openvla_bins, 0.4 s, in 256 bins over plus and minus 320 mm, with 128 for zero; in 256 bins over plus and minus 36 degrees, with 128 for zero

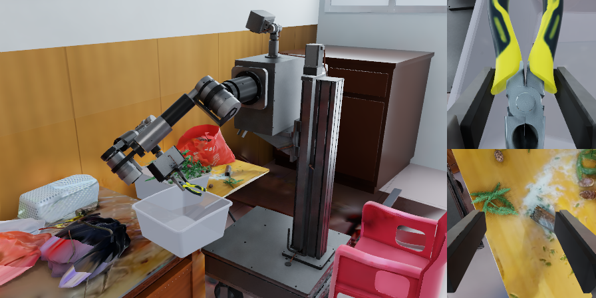R 100 -84 2194, -49 87 3, -48 -30 83, 41. L -163 154 1659, 62 78 9, -51 48 -72, 33. Camera 896, 0 -94 -34

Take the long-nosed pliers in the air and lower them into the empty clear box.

128 128 128 128 128 128 128 129 182 115 131 122 143 0
